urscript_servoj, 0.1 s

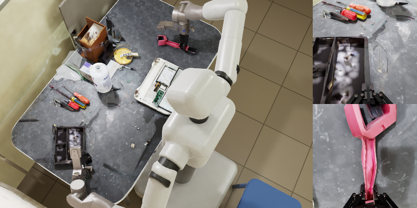R joints -59 113 17 -83 94 56 16, 309 -498 20, -16 3 -99, 14 -99 -5, 14. L joints 11 43 -3 -92 -13 12 -56, 419 277 21, 49 -66 -58, -81 -59 0, 5. Camera -115 461 1649, 21 -33 -92, -84 -54 0
servoj([-1.0218, 1.9776, 0.2930, -1.4461, 1.6397, 0.9786, 0.2706]) # right
rq_move(204) # right
servoj([0.1872, 0.7445, -0.0457, -1.6050, -0.2245, 0.2091, -0.9760]) # left
rq_move(238) # left

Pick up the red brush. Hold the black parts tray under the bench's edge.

servoj([-0.8895, 1.8903, 0.2556, -1.5096, 1.5786, 1.0095, 0.2622]) # right
rq_move(255) # right
servoj([0.2187, 0.7544, -0.0742, -1.6492, -0.2359, 0.2321, -0.9783]) # left
rq_move(255) # left
